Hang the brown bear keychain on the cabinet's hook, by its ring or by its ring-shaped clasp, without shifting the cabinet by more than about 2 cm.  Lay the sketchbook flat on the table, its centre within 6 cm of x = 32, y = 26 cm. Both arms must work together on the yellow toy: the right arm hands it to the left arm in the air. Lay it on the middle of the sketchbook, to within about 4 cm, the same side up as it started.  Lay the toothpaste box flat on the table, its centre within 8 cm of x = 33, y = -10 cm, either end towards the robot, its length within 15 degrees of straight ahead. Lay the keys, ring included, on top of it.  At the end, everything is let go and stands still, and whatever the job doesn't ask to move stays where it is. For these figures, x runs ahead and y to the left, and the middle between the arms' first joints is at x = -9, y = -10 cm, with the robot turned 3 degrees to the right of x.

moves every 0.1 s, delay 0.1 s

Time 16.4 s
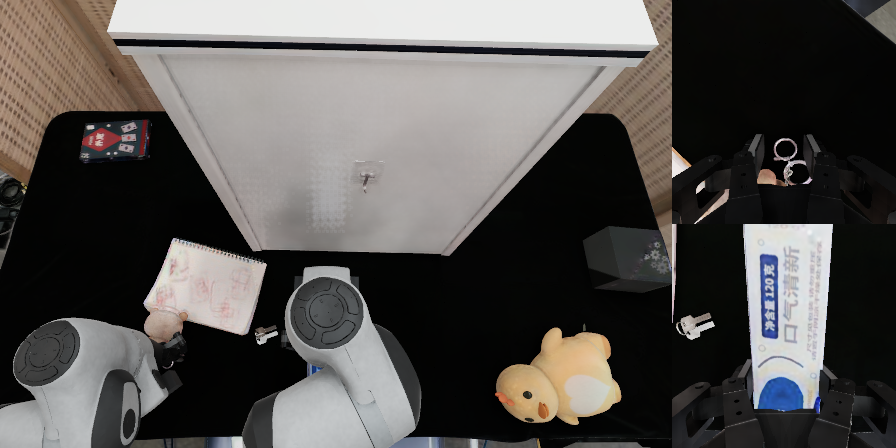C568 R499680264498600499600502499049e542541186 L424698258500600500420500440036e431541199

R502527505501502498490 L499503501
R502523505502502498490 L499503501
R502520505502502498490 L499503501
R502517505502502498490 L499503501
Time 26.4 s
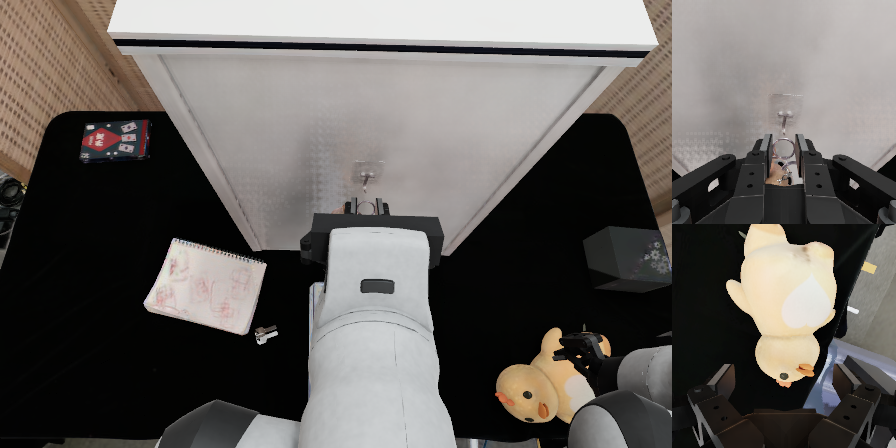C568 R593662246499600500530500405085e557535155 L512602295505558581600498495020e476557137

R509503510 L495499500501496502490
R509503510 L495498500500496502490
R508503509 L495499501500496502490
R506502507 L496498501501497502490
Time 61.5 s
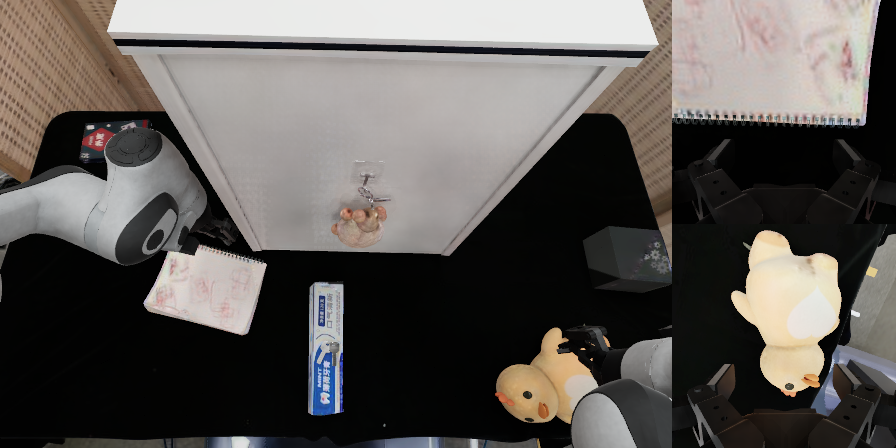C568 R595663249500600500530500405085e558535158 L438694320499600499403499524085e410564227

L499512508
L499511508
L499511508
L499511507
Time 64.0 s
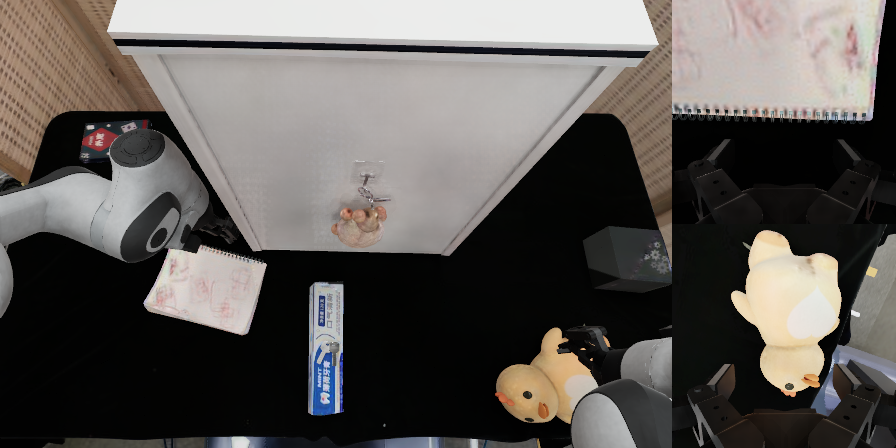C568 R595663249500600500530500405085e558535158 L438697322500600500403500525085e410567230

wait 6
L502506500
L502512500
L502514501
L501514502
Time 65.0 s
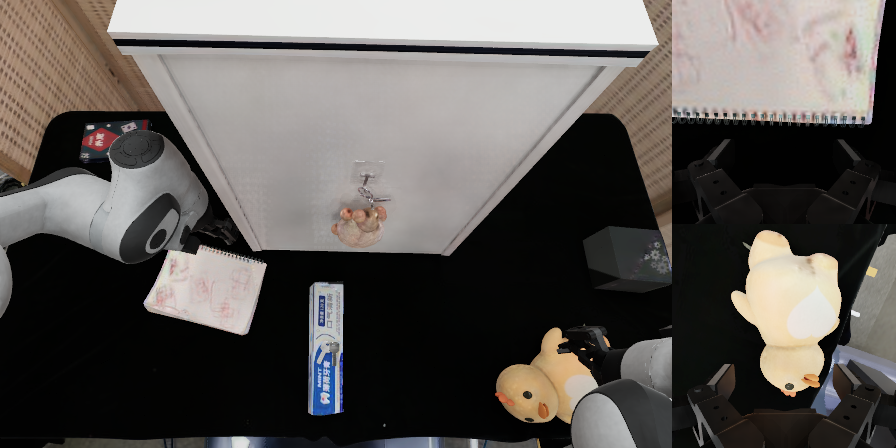C568 R595663249500600500530500405085e558535158 L437698321500600499403500524085e409567230

L501514499
L500513495
L500511491
L499511489
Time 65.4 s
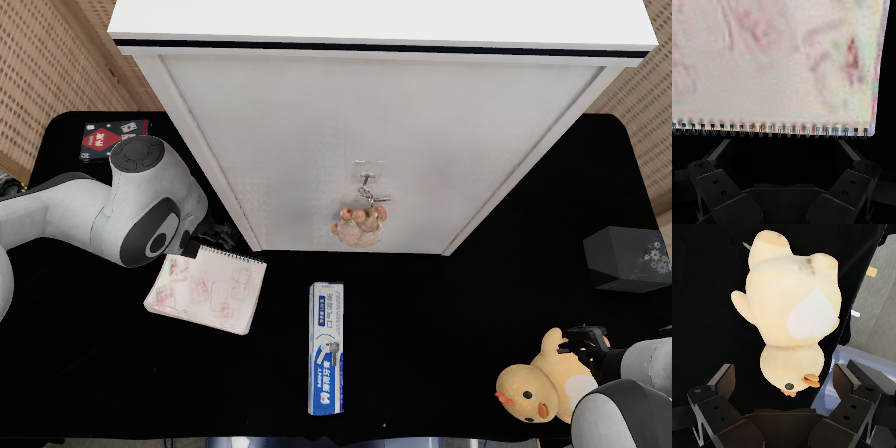C568 R595663249500600500530500405085e558535158 L437700318500600497403501524085e409567230

L497509487
L496507485
L494507480
L494507477
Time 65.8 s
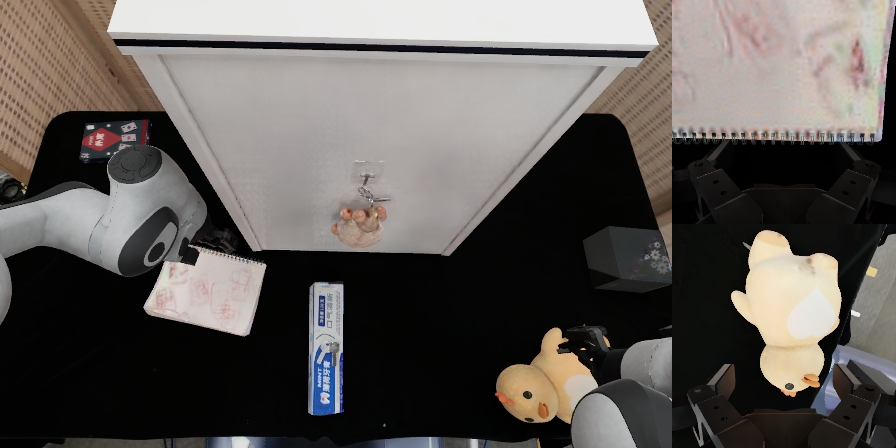C568 R595663249500600500530500405085e558535158 L437701316501600499403501524085e409566229

L493508476
L493508475
L493506475
L494504474
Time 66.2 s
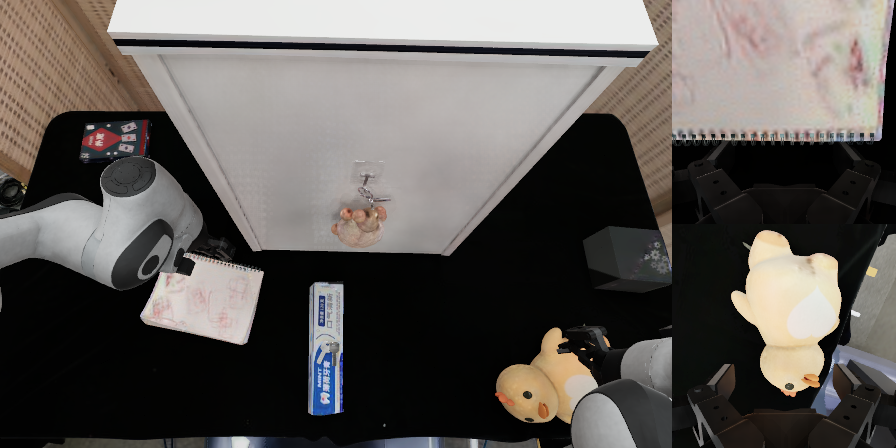C568 R595663249500600500530500405085e558535158 L435701311501600499403501525085e408563226

L494506474
L494508474
L495507475
L495507475
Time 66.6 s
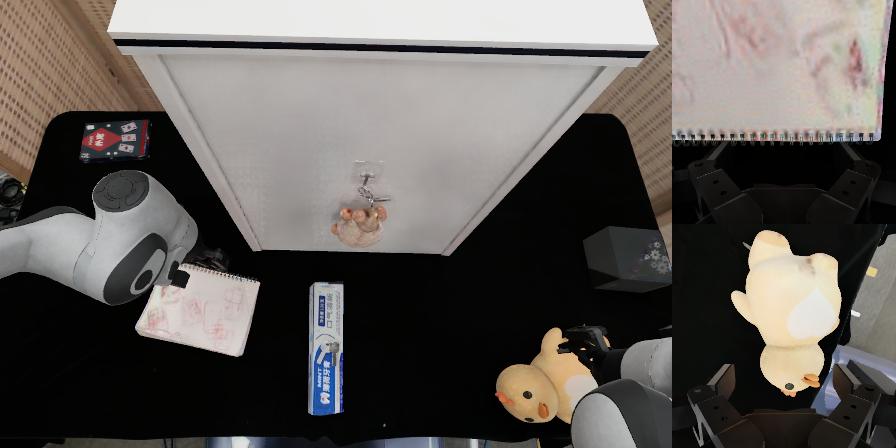C568 R595663249500600500530500405085e558535158 L434701307501600499403501525085e408561224

L495506474
L495506474
L495507474
L495506474
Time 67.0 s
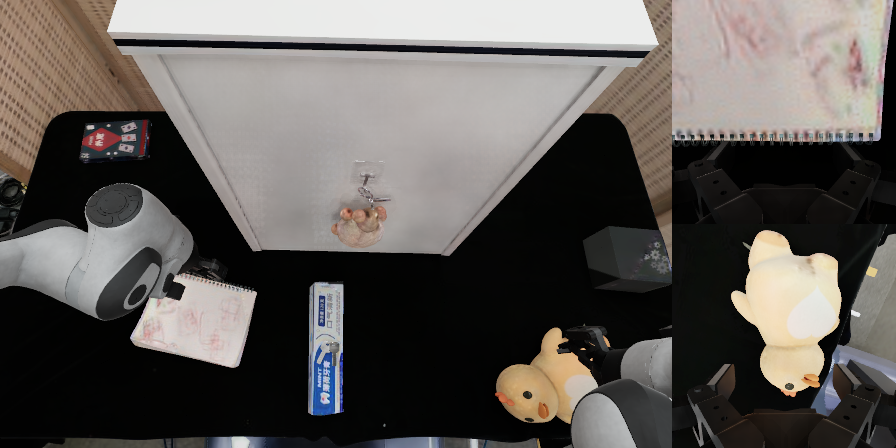C568 R595663249500600500530500405085e558535158 L432701301501600499403501525085e408558221

L496508474
L496509474
L496508474
L496507474
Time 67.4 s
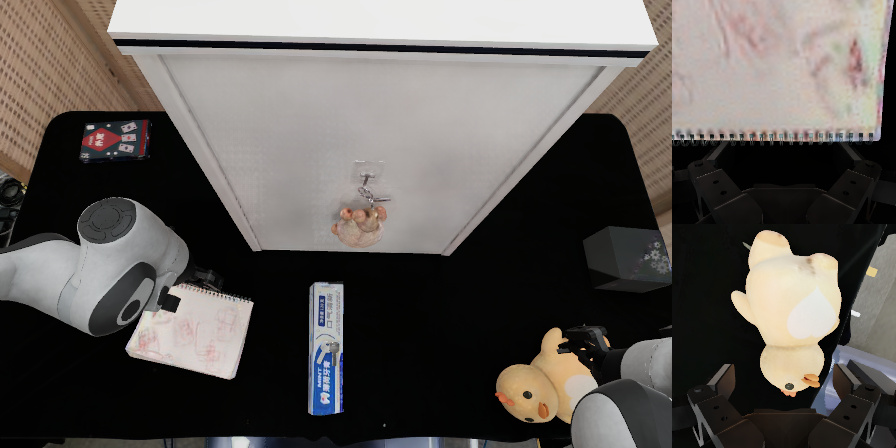C568 R595663249500600500530500405085e558535158 L431701297500600500403501525085e408556219

L495508473
L495505472e502492491
L495507469
L494505468e501491488
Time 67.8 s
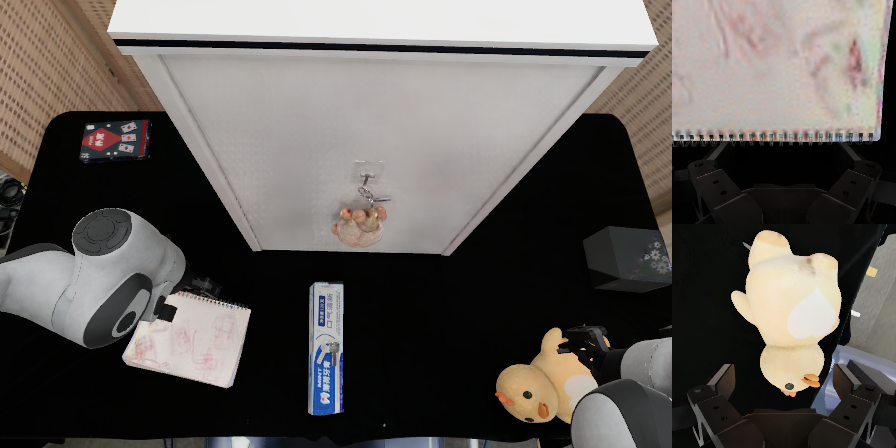C568 R595663249500600500530500405085e558535158 L430701293500600500403500525085e408555217

L494504466
L494504469
L496501475e502491489
L497500476
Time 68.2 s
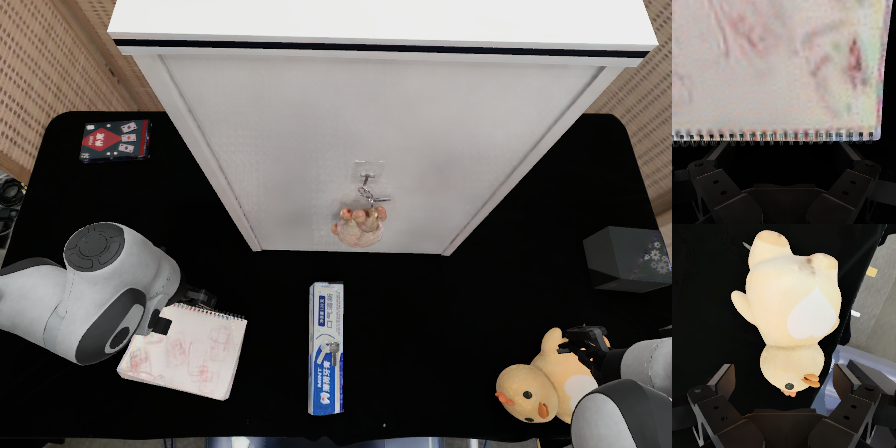C568 R595663249500600500530500405085e558535158 L429701288500600500403500525085e409553214

L498499479
L499499483
L500499488
L502500493
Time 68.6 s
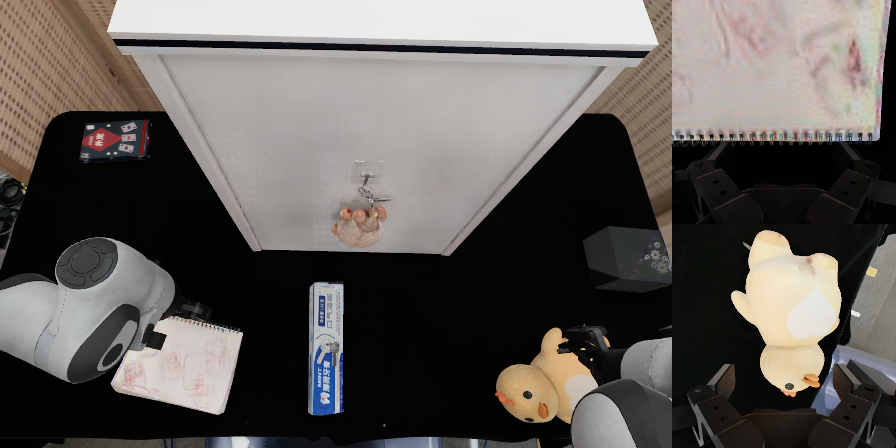C568 R595663249500600500530500405085e558535158 L427701281499600498403500524085e410550212

L503501497
L504501500
L504501501
L500500500500500500500
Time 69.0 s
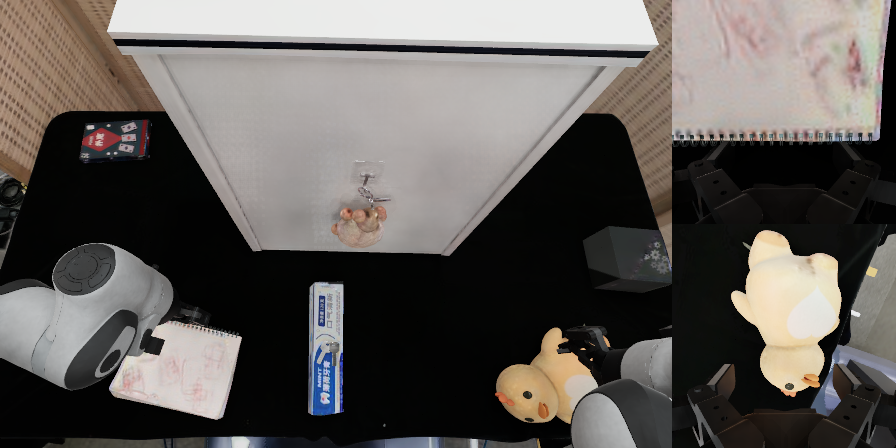C568 R595663249500600500530500405085e558535158 L427701280499600498403500524085e410549210

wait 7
L501485503
L503471506501501500500
L503457508
L502459508
L505461501501496501500
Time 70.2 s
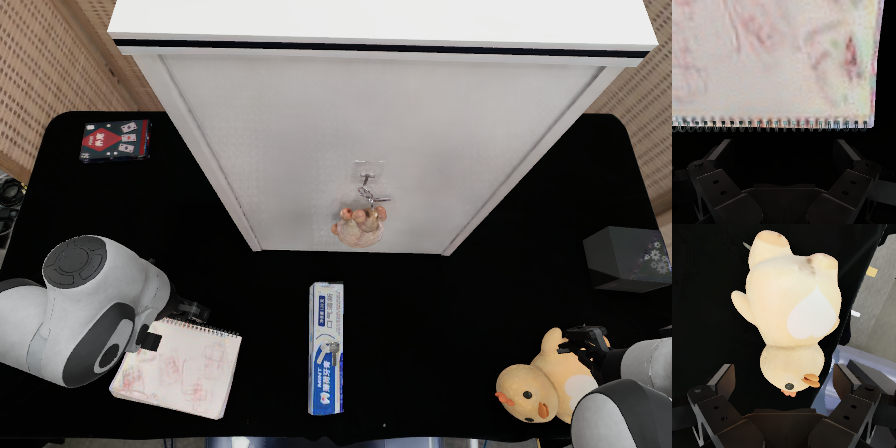C568 R595663249500600500530500405085e558535158 L428693282501600499403501524085e412547206

L510465494501490501500
L514473488501483500500
L515479485500479501500
L516485483500474502500
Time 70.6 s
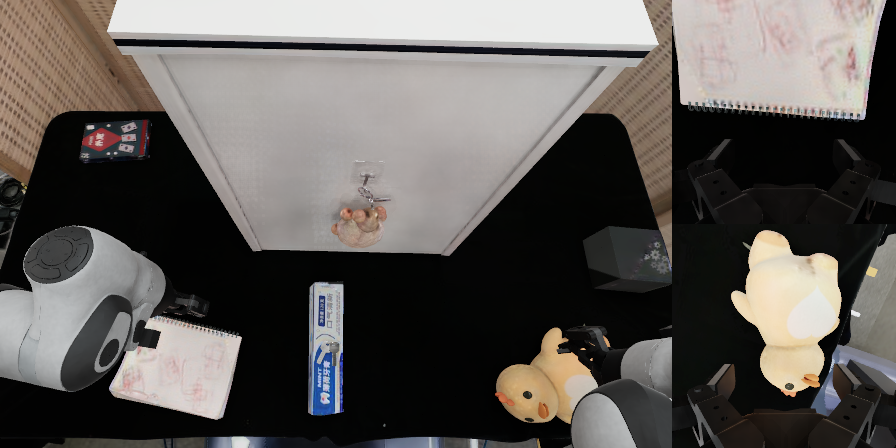C568 R595663249500600500530500405085e558535158 L431686281502600500401502514085e418542200

L518489482500472502500
R499507497 L520492481500471502500
R499514494500501500500 L522493481501471501500
R498521492 L523493482501470501500
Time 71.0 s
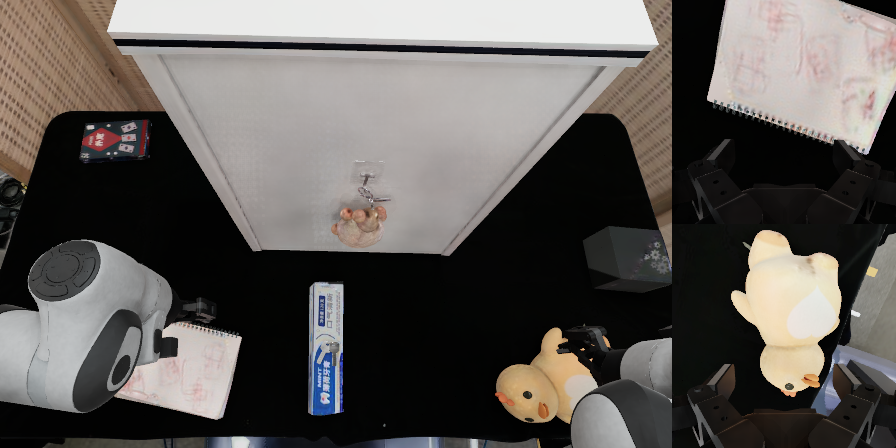C568 R595664248500600501530501405085e558535158 L435684274501600498401501484085e425539194

R499525491499502500500 L524492483502470502500
R500526493 L524492484502470502500
R501526495 L524492484503471502500
R502525498 L524492484503471502500
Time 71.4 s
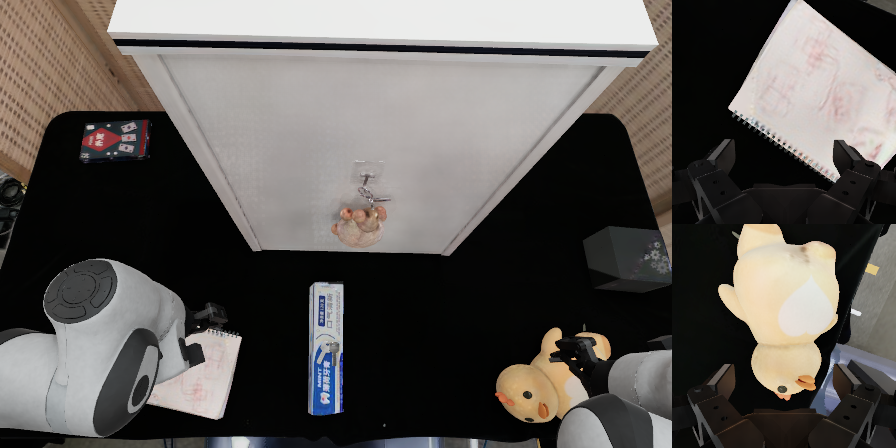C568 R594670245500600501529501404085e558535160 L441683267501600497410500456085e431538189

R503524500499502500500 L524492484503471502500
R503524501 L524492484503471502500
R503523502 L524492485503471502500
R504523502 L524492484503471502500
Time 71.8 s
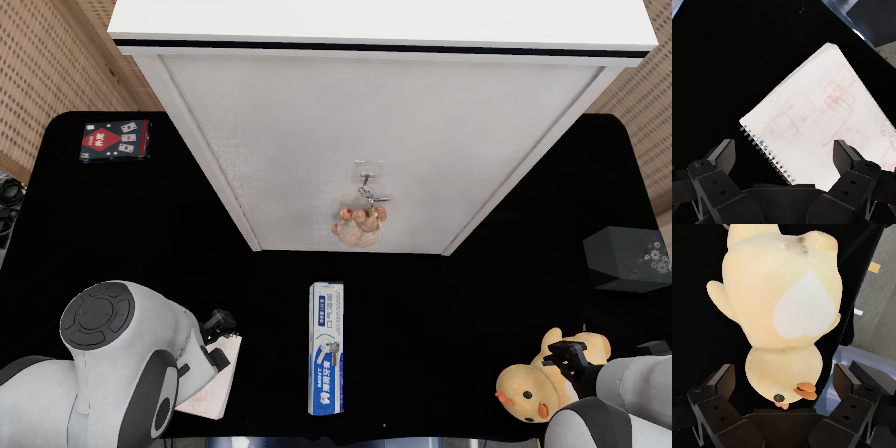C568 R594675245500600501528501404085e559535164 L447682261501600497427499432085e438537183

R503523502 L525492484503471502500
R503524503 L525492484503471502500
R503524503 L525492483503471502500
R503524503 L524494484502471502500
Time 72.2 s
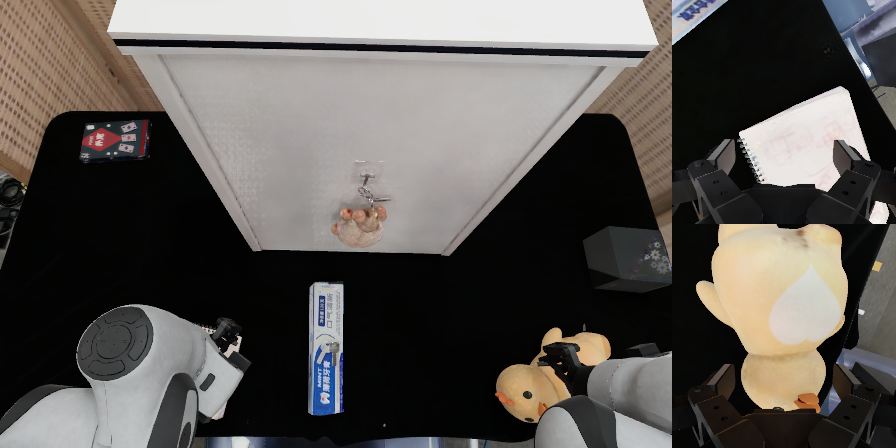C568 R594680244500600501527501404085e561536169 L453682255501600498449499414085e444536176

R502524503 L523496485502471501500
R502524503 L522505485502473501500
R501524503 L523513485501476501500
R501522504 L519521491501484500500
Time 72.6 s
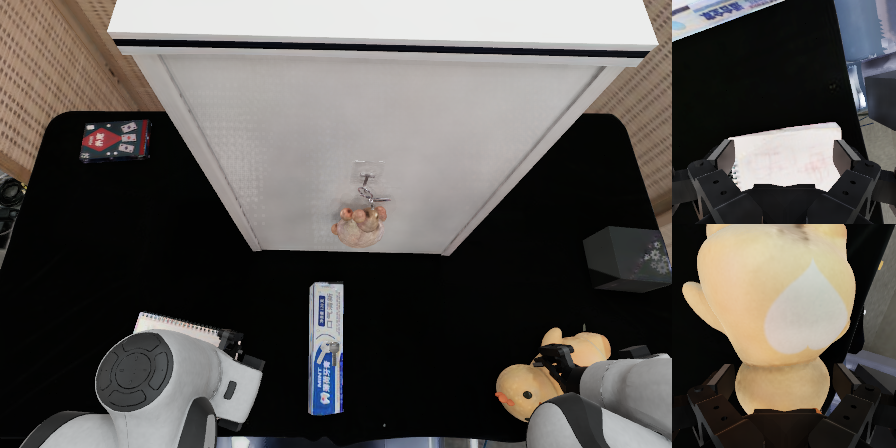C568 R594685244500600501526501403085e562537174 L457683249499600499474498403085e447537173

R500518504 L516525497502490499500
R500515504 L513526503501495498500
R500512505 L514524506500497495500
R500511504 L518520507500497493500
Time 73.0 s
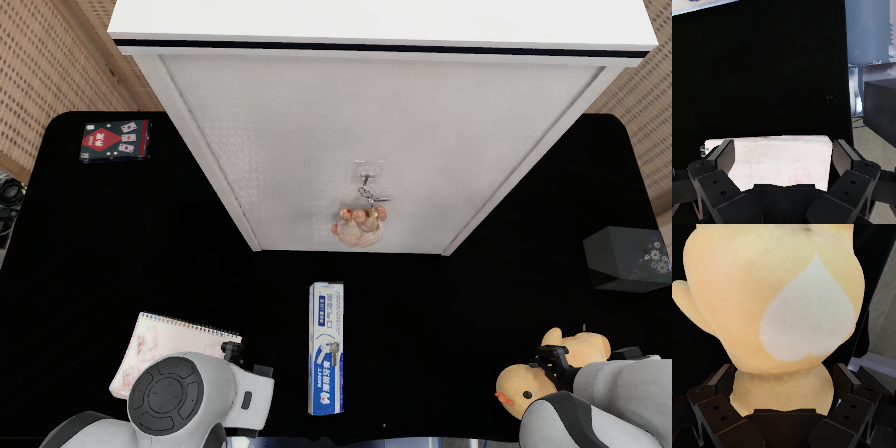C568 R594688244500600501526501403085e563538177 L456689247493600500480499402085e445537178

R501510504 L521516508500497491500
R501510504 L522513507500497491500
R500510504 L521511508500498493500
R500510504 L520509509500498494500
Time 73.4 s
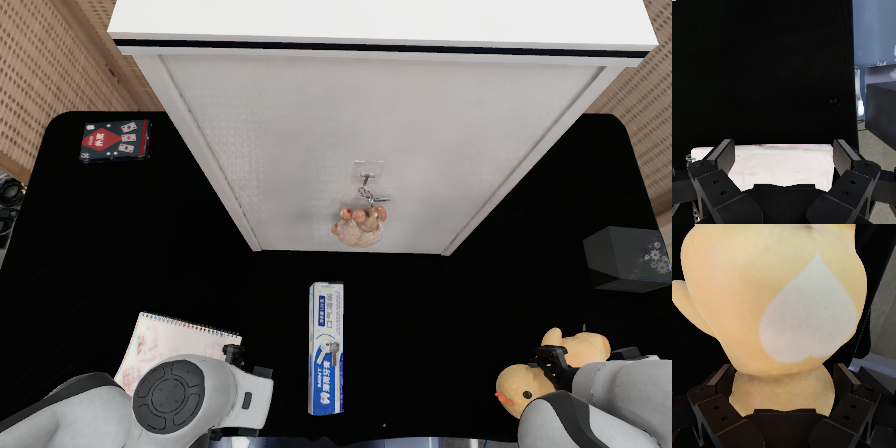C568 R594689244500600501526501403085e563538178 L456695246496600499482499402085e433538190

R500510504 L520509510501499495500
R501510504 L518506511501499496500
R501509504 L516504511501499496500
R501509504 L515502511501499497500
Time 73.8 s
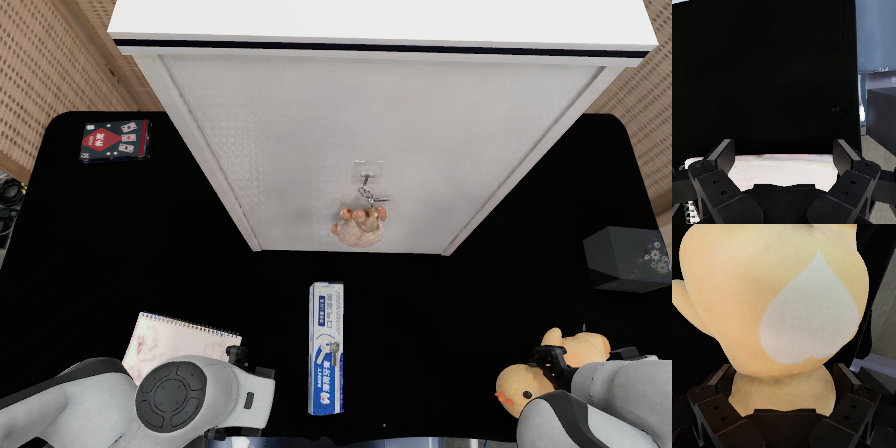C568 R594689244500600502526501403085e563538179 L458697246497600499482499402085e429539195

R501509504 L514501511501499497500
R501509504 L513500511501499497500
R501508504 L513500510501499497500
R501506503 L512500509
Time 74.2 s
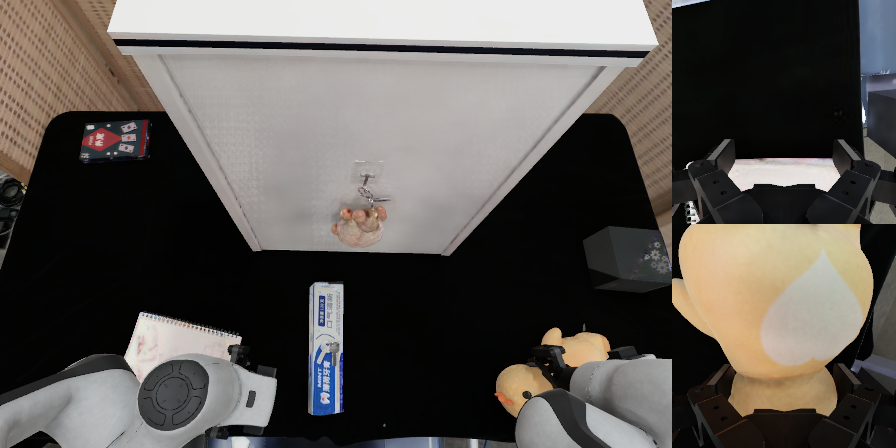C568 R594690245500600501527501404085e564539180 L459697247498600500482499402085e428540197

R501504502 L508501506
R501502502 L505501503
hold
hold
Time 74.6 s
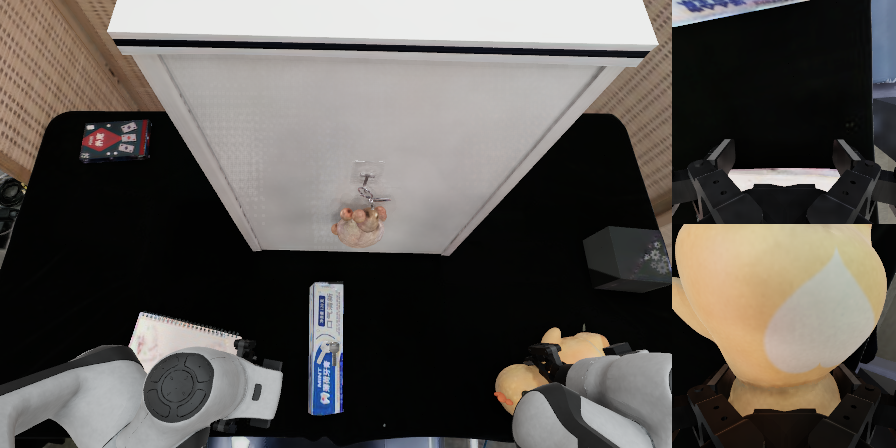C568 R594692245500600500528500404085e564539182 L462697249501600500483500401085e427541198

R501497500
R501497500 L498499499
R500497500 L498499499
R500497500 L498499499
R500497500 L498499499
R500497500 L498499499
R500497500 L498499499
R500497500 L498499499
R500498500 L498499499
R500498499 L498499499
R499498499 L498499499
hold
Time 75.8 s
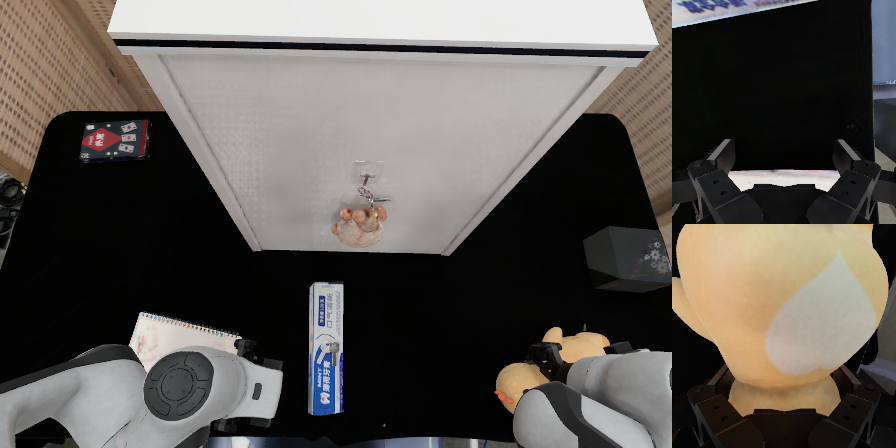C568 R595691246500600500528500404085e564539182 L461697249501600499483500401085e426541199

hold
R499500498
R499500498
R499501497
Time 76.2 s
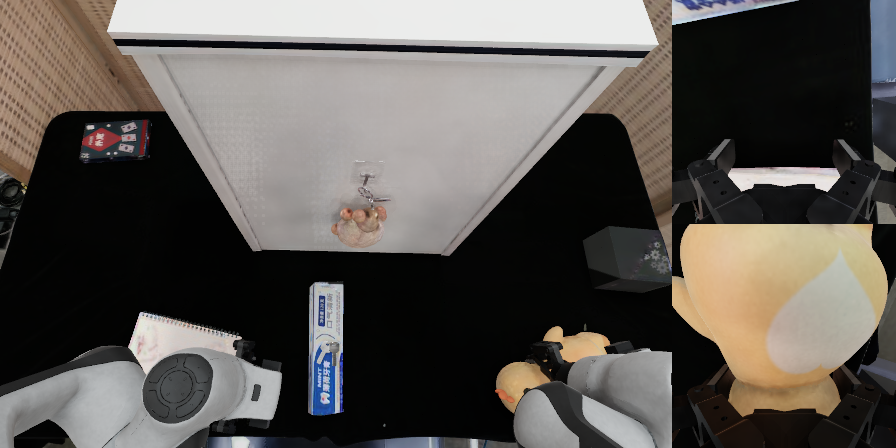C568 R595691246500600500528500404085e564539182 L461697248500600500483500401085e427541198

R499501497
R499501497
R499500498
hold
hold
